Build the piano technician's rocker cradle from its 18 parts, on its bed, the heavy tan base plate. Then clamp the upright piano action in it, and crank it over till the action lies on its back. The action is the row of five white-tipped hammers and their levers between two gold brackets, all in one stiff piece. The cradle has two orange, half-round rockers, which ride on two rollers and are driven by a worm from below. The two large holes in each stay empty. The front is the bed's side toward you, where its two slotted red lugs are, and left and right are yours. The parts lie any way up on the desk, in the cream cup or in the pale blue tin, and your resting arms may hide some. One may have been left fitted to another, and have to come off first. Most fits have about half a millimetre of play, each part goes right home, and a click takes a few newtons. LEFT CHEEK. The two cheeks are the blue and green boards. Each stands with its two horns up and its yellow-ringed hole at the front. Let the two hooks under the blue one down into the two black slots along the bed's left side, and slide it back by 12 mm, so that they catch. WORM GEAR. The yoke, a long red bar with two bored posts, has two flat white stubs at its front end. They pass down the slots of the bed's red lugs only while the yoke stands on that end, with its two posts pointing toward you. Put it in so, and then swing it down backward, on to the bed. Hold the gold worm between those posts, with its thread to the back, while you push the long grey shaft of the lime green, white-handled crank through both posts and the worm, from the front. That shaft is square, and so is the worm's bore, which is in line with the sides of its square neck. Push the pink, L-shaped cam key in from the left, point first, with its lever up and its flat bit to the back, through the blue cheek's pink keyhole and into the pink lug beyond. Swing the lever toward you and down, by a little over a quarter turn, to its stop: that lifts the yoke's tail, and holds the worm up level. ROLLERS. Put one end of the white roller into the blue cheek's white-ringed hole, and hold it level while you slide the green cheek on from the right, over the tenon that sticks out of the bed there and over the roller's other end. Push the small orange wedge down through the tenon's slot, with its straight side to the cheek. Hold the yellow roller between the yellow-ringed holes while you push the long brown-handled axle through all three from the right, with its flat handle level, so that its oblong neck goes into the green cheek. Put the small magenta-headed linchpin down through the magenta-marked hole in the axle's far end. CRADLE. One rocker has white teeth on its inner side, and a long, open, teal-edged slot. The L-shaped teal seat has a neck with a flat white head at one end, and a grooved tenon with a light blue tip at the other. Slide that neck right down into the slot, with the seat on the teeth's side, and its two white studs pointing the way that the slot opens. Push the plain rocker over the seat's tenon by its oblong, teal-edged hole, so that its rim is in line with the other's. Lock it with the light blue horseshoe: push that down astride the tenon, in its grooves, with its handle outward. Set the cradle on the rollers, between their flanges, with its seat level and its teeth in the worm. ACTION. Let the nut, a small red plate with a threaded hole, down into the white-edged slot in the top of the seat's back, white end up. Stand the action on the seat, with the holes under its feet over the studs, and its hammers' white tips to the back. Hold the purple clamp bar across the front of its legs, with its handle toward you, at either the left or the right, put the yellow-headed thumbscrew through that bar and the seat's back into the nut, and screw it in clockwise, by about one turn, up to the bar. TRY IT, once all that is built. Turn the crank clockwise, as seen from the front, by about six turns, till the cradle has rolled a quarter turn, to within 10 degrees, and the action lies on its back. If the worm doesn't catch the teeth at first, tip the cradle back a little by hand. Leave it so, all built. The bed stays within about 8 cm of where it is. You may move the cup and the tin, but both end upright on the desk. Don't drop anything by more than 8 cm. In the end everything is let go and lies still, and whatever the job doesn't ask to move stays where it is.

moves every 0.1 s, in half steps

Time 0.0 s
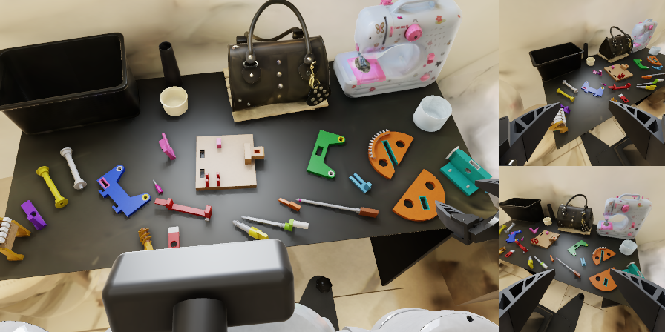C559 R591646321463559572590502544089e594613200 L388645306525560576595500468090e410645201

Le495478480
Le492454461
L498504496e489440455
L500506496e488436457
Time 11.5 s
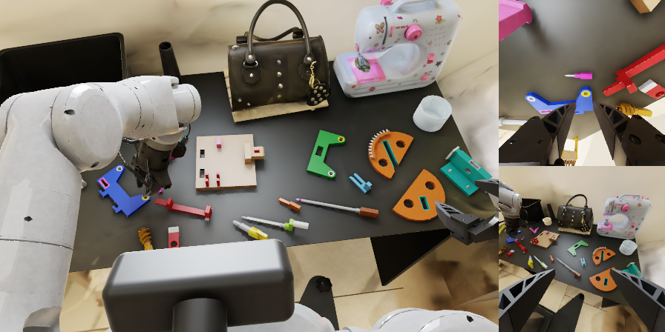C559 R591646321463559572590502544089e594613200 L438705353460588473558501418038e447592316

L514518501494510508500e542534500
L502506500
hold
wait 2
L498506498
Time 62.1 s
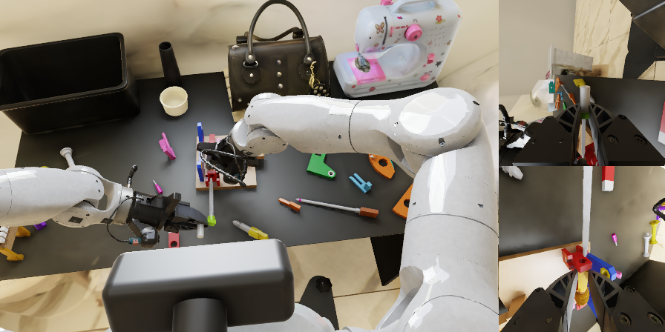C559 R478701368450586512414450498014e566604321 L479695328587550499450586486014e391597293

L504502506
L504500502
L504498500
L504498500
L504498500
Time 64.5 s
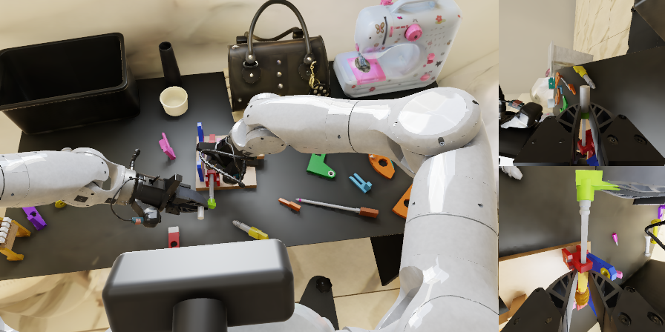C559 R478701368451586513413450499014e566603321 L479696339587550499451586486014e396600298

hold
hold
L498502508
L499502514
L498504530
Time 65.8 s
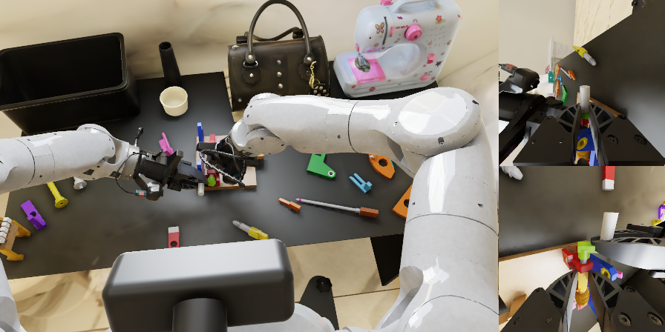C559 R478701368451586513413451499014e566603321 L478698355587549498451586486014e406606305

L499504516e523500513
L499502514
L499502514
L498500506
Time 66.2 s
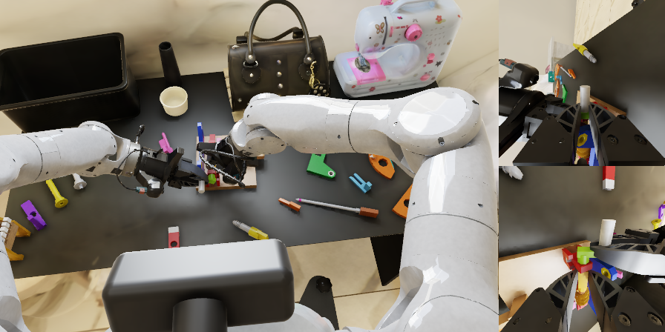C559 R478701368451586513413451499014e566603321 L478698356587549498451586485014e408606306

L498500506
L498500506
L498500506
L498500506
L498502506
L498502506
L498500506
L498500506
L498500506
L498500506
L498500506
L498500506
R500502500500502500514 L498500506500500500514
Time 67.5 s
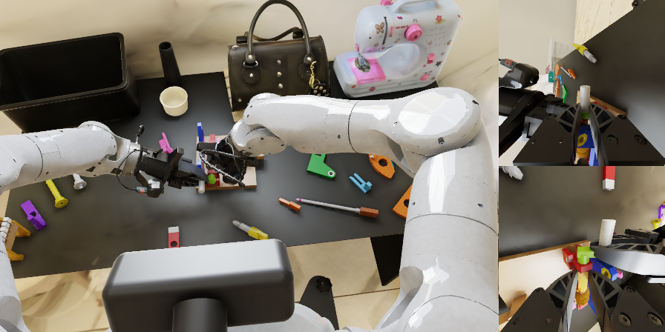C559 R478701369451586513413451499015e566603321 L478698357587549498451586485015e408606306

R500502500500502500509 L498500506500500500507
R500500500500500500505 L500502504
hold
hold
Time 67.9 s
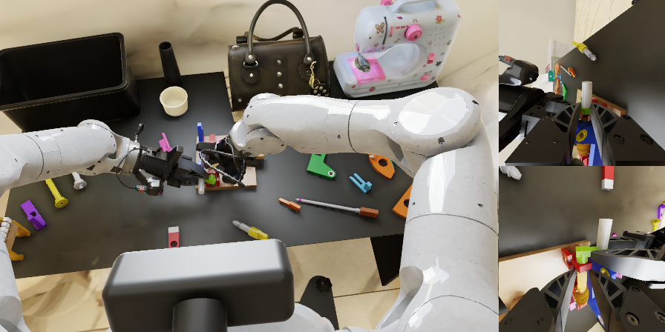C559 R478701368451586513413450500022e567603321 L478698358587549498451586486021e409606306

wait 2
R504496498 L494496500
R508490498 L486492501
R516474497 L466482502
R522462497 L450472505
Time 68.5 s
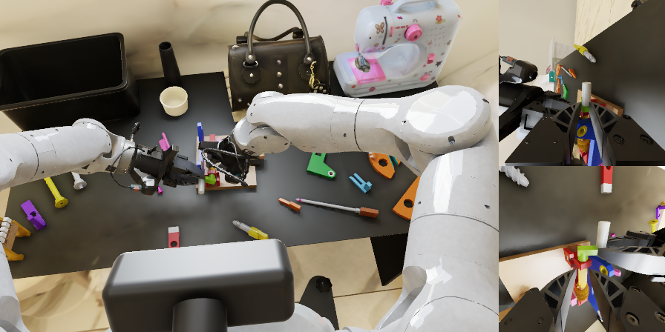C559 R480697368451586513413450500022e569602321 L474696357587549497451586486021e407605306

R520464497 L452474505
R516472497 L464480504e494474498
R508486496 L480490501e502480502
R502494500 L492498502
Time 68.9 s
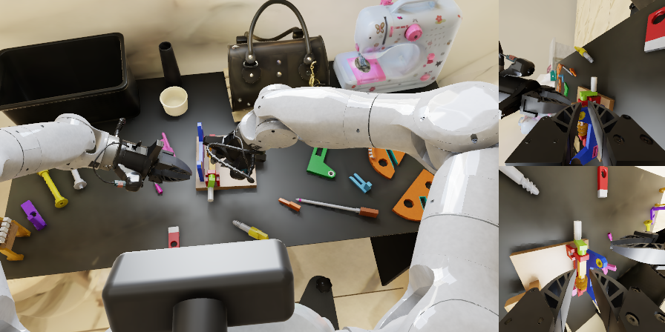C559 R483693367451586513413450500022e572599319 L468693357587549498451586485021e406602305

hold
hold
hold
L494500508489492509500
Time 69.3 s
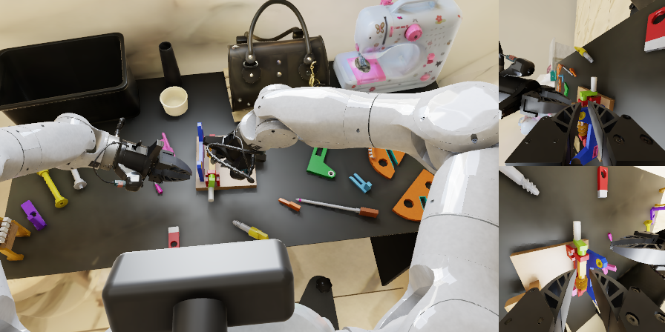C559 R483693367451586513413450500022e572599319 L468693358586550498450585483021e406601305

L489502513479484517500
L481498525460468530507
L472502532443454543506
L468500538435442550507e614408541
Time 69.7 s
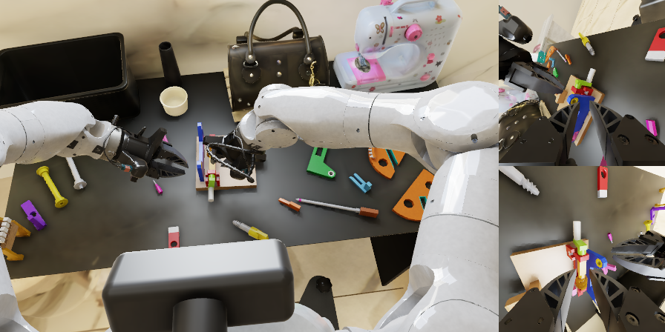C559 R483693367451586513413450500022e572599319 L464694363576565502444567452027e412593308

L461500544429428558500e622418535
L453498549424410566506e613424524
L449494553420392572505e605438520
L451486547420374572506e601448516
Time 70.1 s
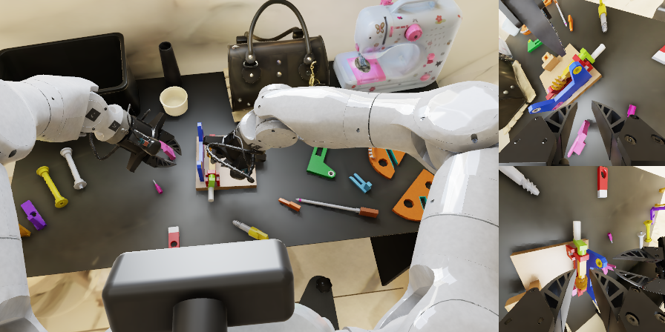C559 R483693367451586513413450500022e572599319 L456698373551585509454536418034e425585312

L458480536422362568500e601468516
L473476522435360558500e599484514
L487478519451370549500e591510513
L497484514470402538500e571522512
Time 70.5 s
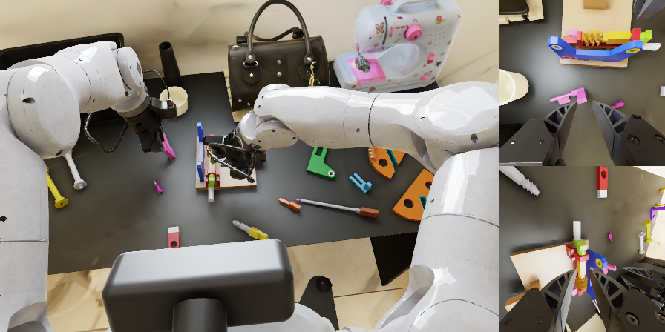C559 R483693367451586513413450500022e572599319 L447695381511599504522501403037e438583314

L503494512484434527500e550528509
L508502508495476512500
L500506502
L498504498
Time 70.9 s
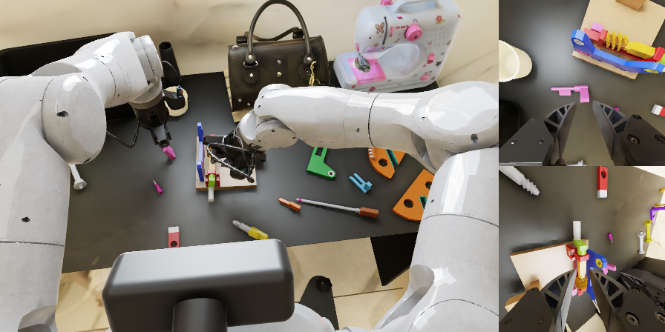C559 R483693367451586513413450500022e572599319 L448695382502600501541500409037e444586315

hold
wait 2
L498506500
L500514498
L500524498
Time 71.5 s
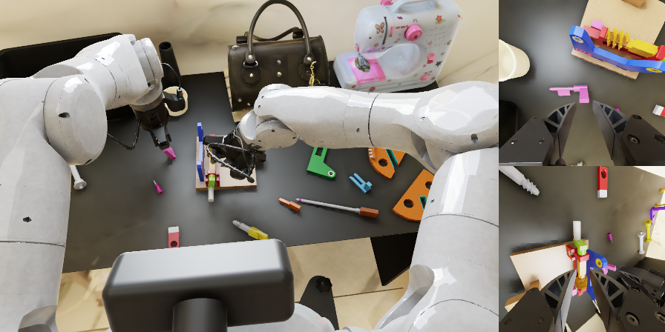C559 R483693367451586513413450500022e572599319 L448697382502600501541500409037e444587315

L500530500
L502530500
L502526500
L502518500
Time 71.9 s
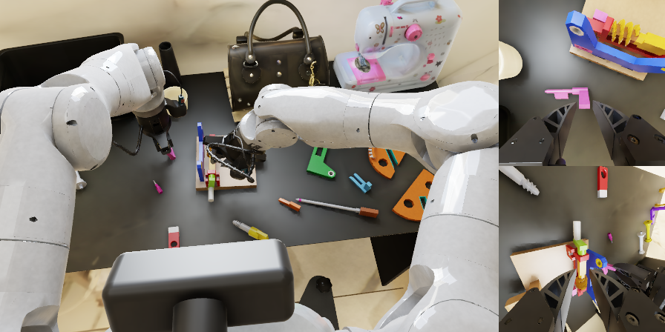C559 R483693367451586513413450500022e572599319 L448702381502600500542499409037e444591316

L502512500
L502506500
hold
L502502502502500498463
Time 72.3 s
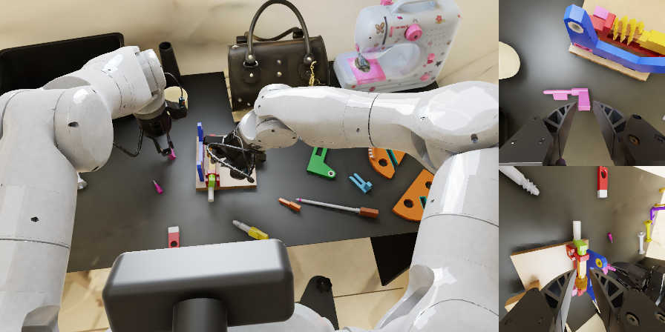C559 R483693367451586513413450500022e572599319 L448703381502600501542500409030e444592316

L502502502502500498463
L500500500500500498477
L500498500500500500483
L500500500500500500483
L500500502500500500483
L500494500
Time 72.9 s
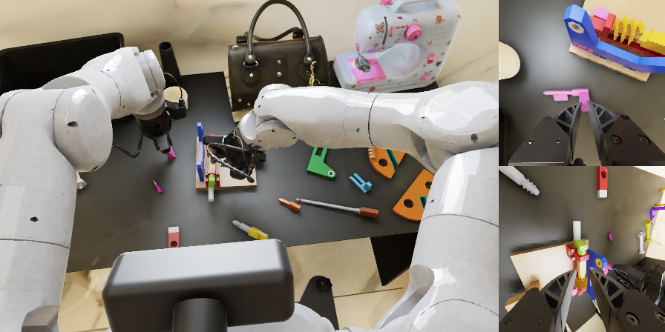C559 R483693367451586513413450500022e572599319 L448703381503600501542500409018e443591316

L500488498
L500474494
L500464492
L500464494
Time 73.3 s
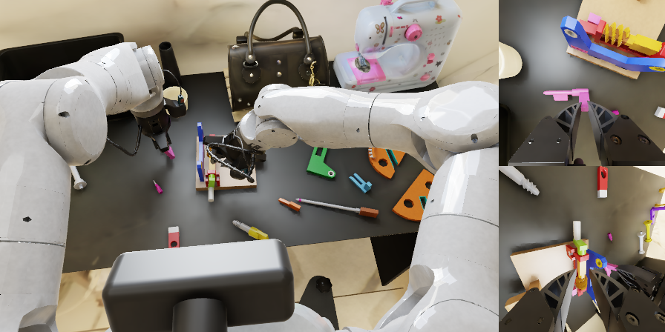C559 R483693367451586513413450500022e572599319 L448699380503600500541499409018e443587315

L500470494
L500484498
L500494500
hold
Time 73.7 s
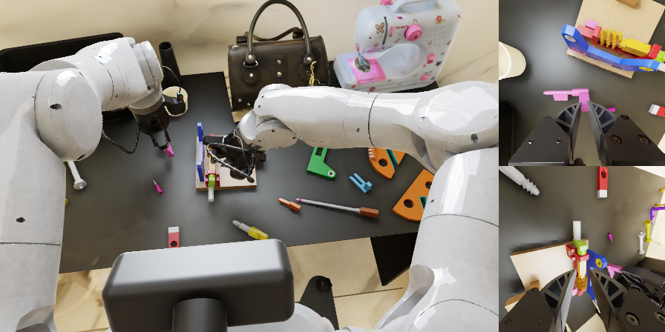C559 R483693367451586513413450500022e573598319 L449696379503600501541500409018e443583314

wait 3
R522496497502502496500 L496500504504514500490
R544490497504502494500 L496500506506530500490
R586484495507506490500 L490502507508556504490
R617478491509508486500 L487504511512578507490
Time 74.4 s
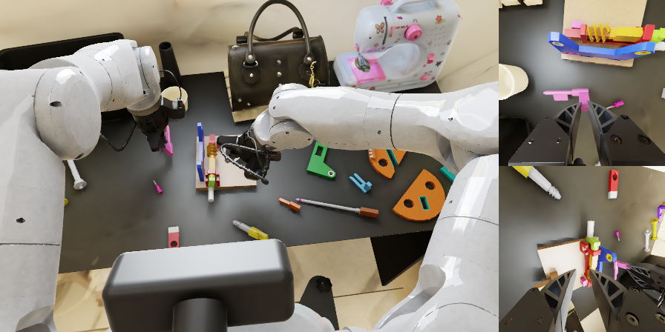C559 R495690367456588518411455500022e581595315 L448696381503600506510505401018e444582314

R629474489509508484500 L487504511513590511490
R629474489509508486500 L485504513513594513490
R597480491507508490500 L485504513513594517490
R567488492504506492500 L483504511513594519490
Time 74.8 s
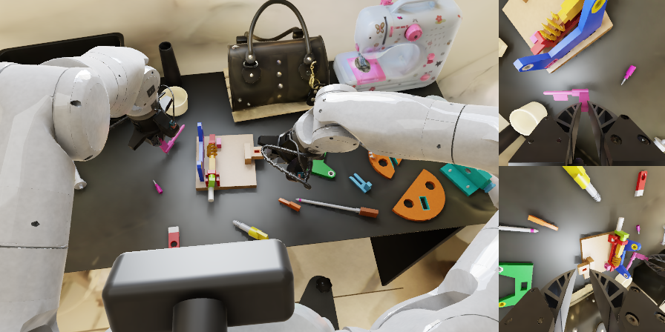C559 R517685365465590525407463502022e595591305 L446697384501599516443514419018e448580313

R530494494 L485504511511594521490
R510500497 L483504511511592523490
L489504509511586523490e514498497
L492506506509580523490e506496498
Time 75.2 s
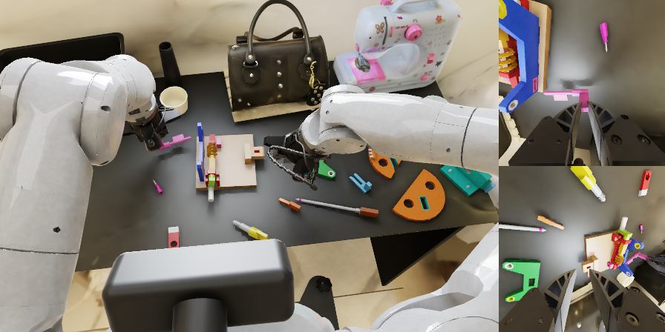C559 R520684365466590526407464503022e597590303 L443698387499597525404506474018e453580313

L510502509507554514490
L518502503503530510490
L522500503502514506490
L514500501e492498500
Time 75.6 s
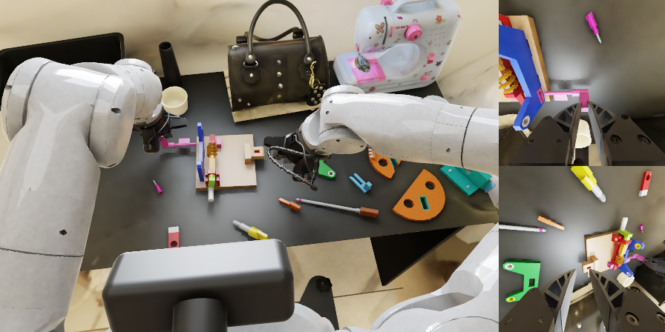C559 R520685365466591526407465503022e597590303 L447698388498596527400500494018e455580313

L506500500e486496501
L504498502
hold
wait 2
L500498502498500500490
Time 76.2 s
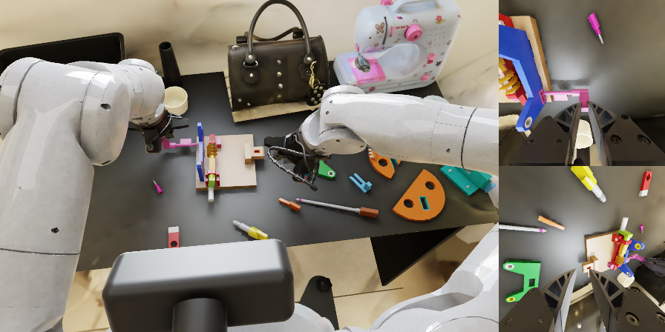C559 R520685365466591526407465503022e597590303 L448698388499596527400500494018e454579313

L504498502496500498490
L506500500
L508504498496500498490
L514502499e486502503
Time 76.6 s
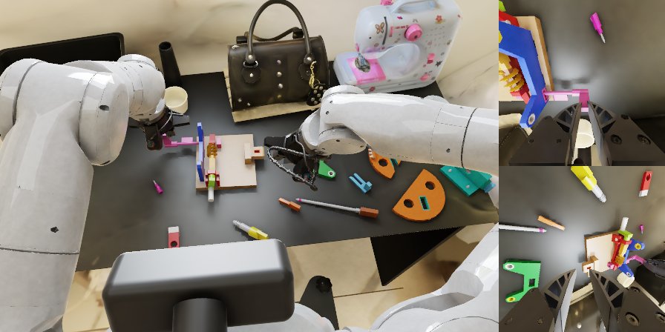C559 R520685365466591526407465503022e597590303 L449698389499597525400501495018e453580313

L516502499e486500501
L520502499
L522500501
L524500501
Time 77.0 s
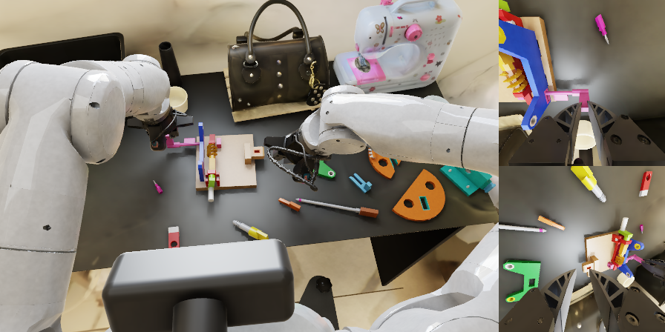C559 R520685365466591526407465503022e597590303 L451698388499597525400500494018e452580313

L528500502
L524500501
L516500501e488500501
L510500501e486500501
